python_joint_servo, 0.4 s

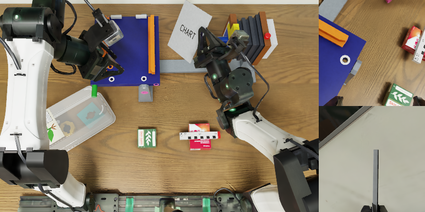R joints 21 90 41 60 1 34, 439 -91 287, 93 33 16, 35 -73 -58, 3. L joints 0 102 114 -93 43 55, 335 136 301, 12 -68 -73, -86 -44 27, 42. Camera 22 31 890, 33 -1 -94, 0 -100 1
right.servo_j([0.366, 1.579, 0.708, 1.040, 0.019, 0.597])
right.gripper.move(0.003)
left.servo_j([-0.001, 1.778, 1.988, -1.617, 0.758, 0.958])
left.gripper.move(0.042)

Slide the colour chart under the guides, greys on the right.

right.servo_j([0.382, 1.640, 0.817, 0.974, -0.016, 0.203])
right.gripper.move(0.000)
left.servo_j([0.036, 1.645, 1.808, -1.490, 0.546, 1.227])
left.gripper.move(0.040)
